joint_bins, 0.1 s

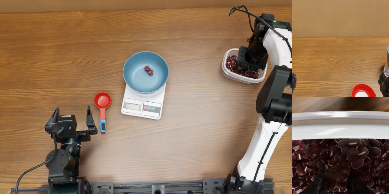R joints -13 134 110 -69 -1 10, 437 -351 48, -1 1 -100, -37 -93 -1, 18. L joints 3 2 1 -5 2 1, 245 256 186, 99 2 -11, 2 -100 -1, 94. Camera 26 31 913, 33 0 -94, -3 -100 -1

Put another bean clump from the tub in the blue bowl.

128 127 140 114 128 129 31 128 128 128 128 128 128 255
